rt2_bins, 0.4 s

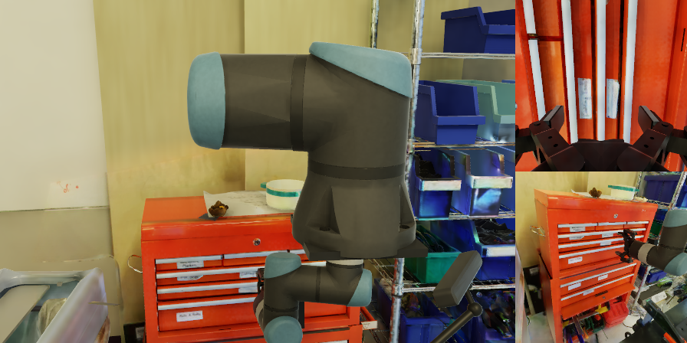R 596 58 140, 99 7 -15, -15 -1 -99, 85. Camera -561 170 731, 97 -9 -23, -9 -100 0

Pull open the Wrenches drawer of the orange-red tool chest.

0 129 128 128 128 128 128 0
